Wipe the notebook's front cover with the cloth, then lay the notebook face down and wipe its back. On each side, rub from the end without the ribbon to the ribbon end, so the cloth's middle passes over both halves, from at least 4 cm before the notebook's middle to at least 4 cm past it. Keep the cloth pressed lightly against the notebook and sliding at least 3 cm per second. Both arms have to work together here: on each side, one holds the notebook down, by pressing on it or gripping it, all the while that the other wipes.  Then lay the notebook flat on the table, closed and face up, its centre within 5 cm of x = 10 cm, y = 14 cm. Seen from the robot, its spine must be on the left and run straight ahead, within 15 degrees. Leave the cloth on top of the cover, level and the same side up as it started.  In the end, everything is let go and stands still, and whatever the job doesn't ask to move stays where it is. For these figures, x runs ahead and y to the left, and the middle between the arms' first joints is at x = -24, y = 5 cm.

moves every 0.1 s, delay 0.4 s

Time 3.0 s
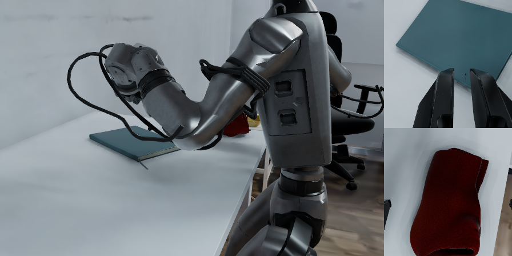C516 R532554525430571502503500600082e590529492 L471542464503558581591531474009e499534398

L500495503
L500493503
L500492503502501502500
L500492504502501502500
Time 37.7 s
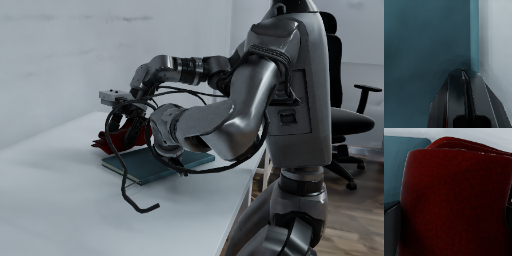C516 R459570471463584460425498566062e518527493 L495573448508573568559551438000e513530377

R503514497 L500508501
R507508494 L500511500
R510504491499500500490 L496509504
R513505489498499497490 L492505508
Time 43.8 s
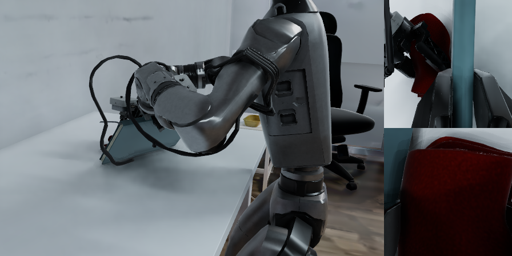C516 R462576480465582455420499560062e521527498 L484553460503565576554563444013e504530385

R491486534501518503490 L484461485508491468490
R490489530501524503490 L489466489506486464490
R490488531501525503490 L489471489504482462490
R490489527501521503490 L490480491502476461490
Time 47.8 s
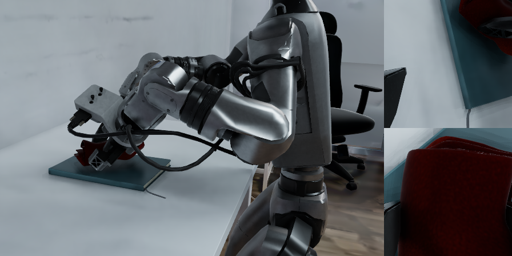C516 R453569447453583470447501585062e514524472 L467552413455559567550455574081e524529372

R500500497
R501500497
hold
hold
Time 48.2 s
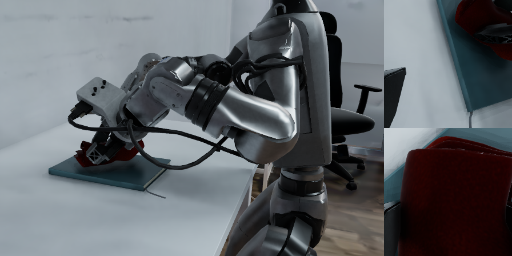C516 R453569446453583470448501585062e513524471 L466550413453557567553458573081e526529372

hold
hold
hold
R502506499
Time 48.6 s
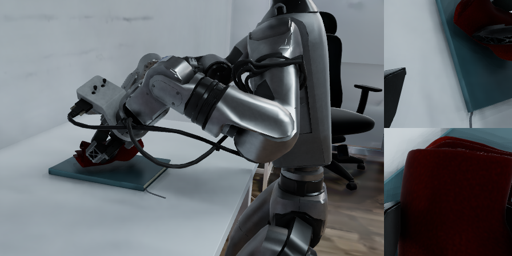C516 R453569446452583471447500585062e513524471 L466550413453557567554458573081e526529372

R504512499
R503513499
R503511500
R501506501
R501503500
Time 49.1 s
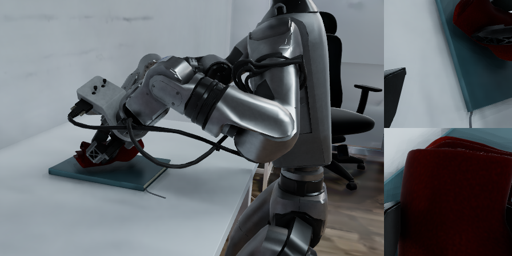C516 R453570446453583470447500585062e514524471 L466550413453557568554458573081e526528371

R501503500500500499521
R501503500500500499521
R501503501500501499517
hold
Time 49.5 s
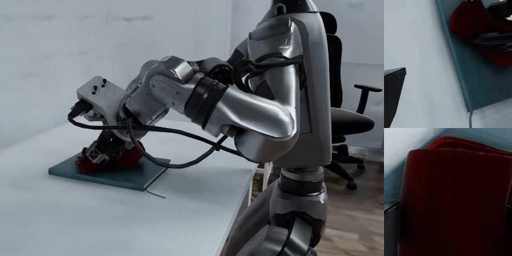C516 R454573445452583470447500585062e515526471 L466550413453557568554458573081e526528371

hold
hold
hold
hold
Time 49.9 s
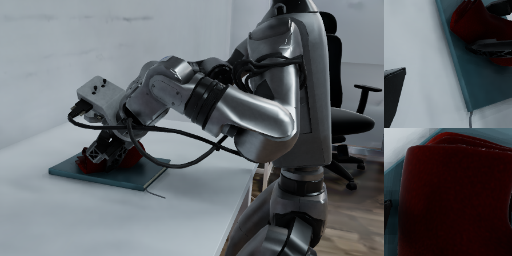C516 R454573446453583470447500585080e515526471 L466550413453557567554458573081e526528371

hold
R503489501499500502500
R506478503498500504500
R507469505497499506500
R507467508497499506500
R510469519495496509500
R514471529492494512500
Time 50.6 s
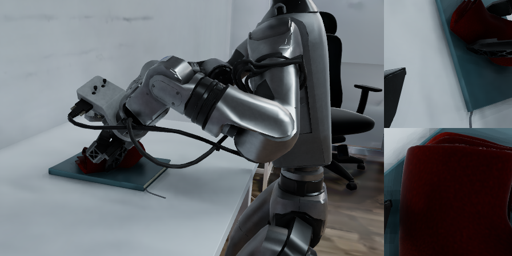C516 R455572446452582470448500585080e515527471 L466550413453557567554458573081e526528371

R515471535491493515500
R516469530489491516500
R512472523490492514500
R509476520491494512500
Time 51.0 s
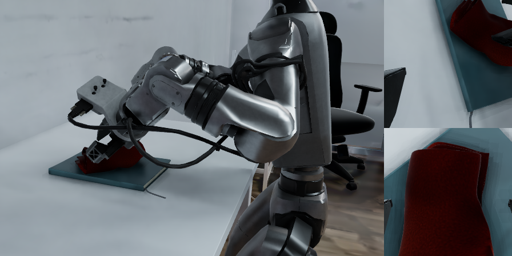C516 R457562452445577466447500585080e519532478 L466550413453557567554458573081e526528371

R505485509494496507500
R502492506497499504500
R500497501
hold
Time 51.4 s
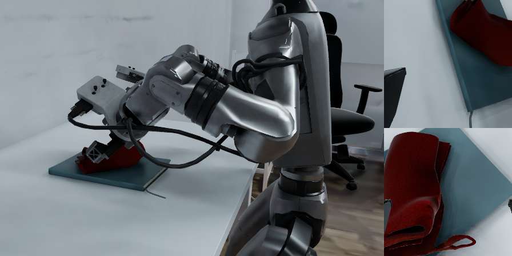C516 R462554464437564455441499581080e527536492 L466550413453557567554458573081e526528371

hold
hold
hold
hold
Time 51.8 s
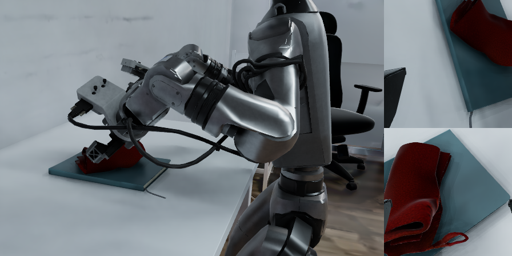C516 R462552465436559451439499579080e530537494 L466550413453557567554458573081e526528371

hold
hold
hold
hold
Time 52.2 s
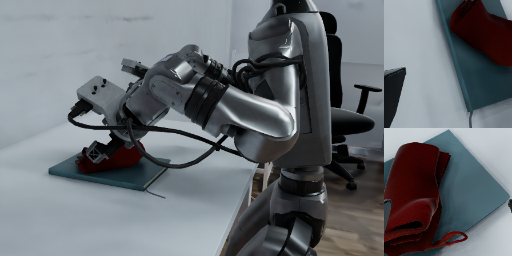C516 R462552466435559451439499579080e530537494 L466550413453557567554458573081e526528371

hold
hold
hold
hold
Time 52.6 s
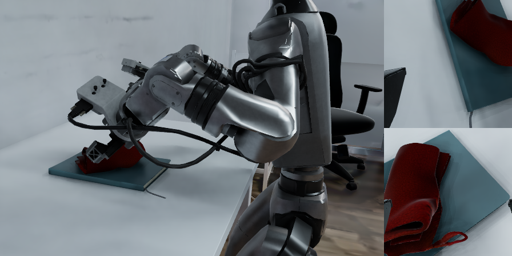C516 R462552466435558451439499579080e530537494 L466550413453557567554458573081e526528371

hold
hold
hold
hold
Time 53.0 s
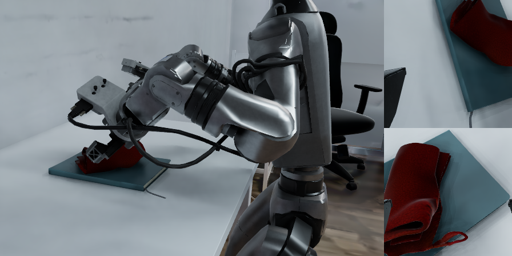C516 R462552466435558451439500579080e530537494 L466550413453557567554458573081e526528371

hold
hold
hold
hold
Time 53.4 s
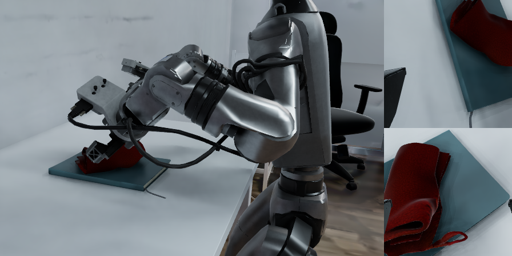C516 R462552466435558451439499579080e530537494 L466550413453557567554458573081e526528371

done
